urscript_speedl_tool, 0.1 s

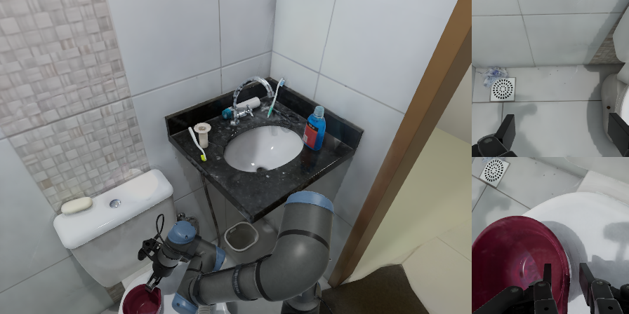R -294 1074 481, -45 88 -16, 31 32 89, 29. L -580 771 186, -29 88 38, 80 0 60, 88. Camera 701, 0 68 74, 100 -1 0

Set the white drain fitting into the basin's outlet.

speedl(in_tool([0.000, 0.001, -0.055, 0.00, 0.00, 0.00]), a=5) # right
rq_move(172) # right
speedl(in_tool([0.000, 0.000, 0.000, 0.00, 0.00, 0.00]), a=5) # left
rq_move(0) # left
